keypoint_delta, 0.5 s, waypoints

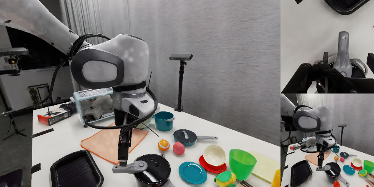R -71 308 358, -17 99 1, 1 -1 100, 71. Camera 452, -2 29 96, 100 7 0

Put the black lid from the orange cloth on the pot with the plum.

R500449499498500483498501516
